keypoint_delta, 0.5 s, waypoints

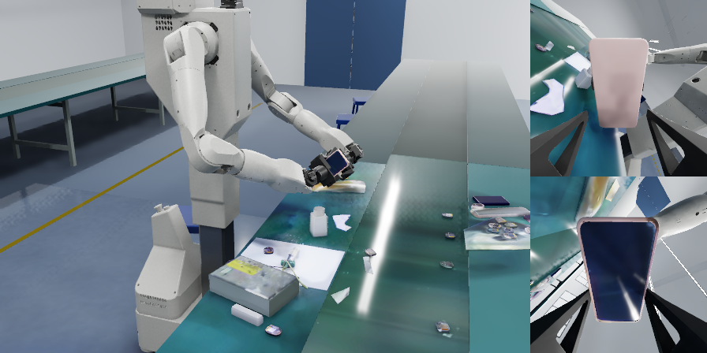R 271 680 1985, 57 -1 82, -58 -71 40, 78. L 280 703 2036, -57 0 -82, -58 -71 40, 89. Base. Camera 875, 0 34 94, 100 0 0

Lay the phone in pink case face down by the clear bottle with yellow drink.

R500500500477471516524528484 L482498471500503501495495502 B500500500
